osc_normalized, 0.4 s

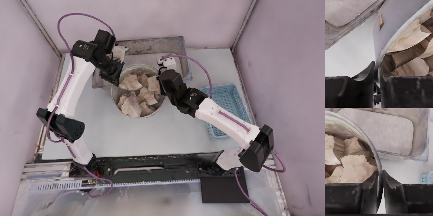R 325 -43 285, 87 27 -42, 31 -95 2, 8. L 329 166 273, 31 -22 -92, -46 -89 6, 7. Camera -158 -29 966, 46 -1 -89, -1 -100 1

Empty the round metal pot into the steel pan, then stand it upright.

[0.202, 0.072, 0.216, -0.080, -0.156, 0.120, 1.00, 0.130, 0.055, 0.147, -0.078, -0.163, 0.118, 1.00]
